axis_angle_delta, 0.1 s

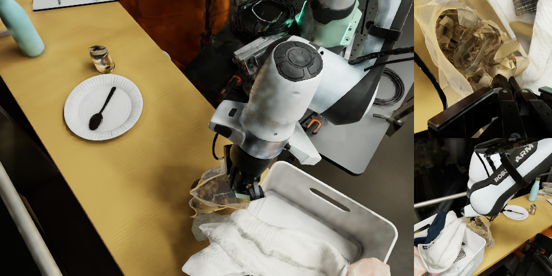R 622 110 199, 29 -2 -96, 51 85 14, 6. Camera 851 221 919, -36 -28 -89, -61 79 0

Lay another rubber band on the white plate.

position: -0.3 0.0 1.3; rotation: -0.36 0.84 -0.40 0.2; gripper: 0.0
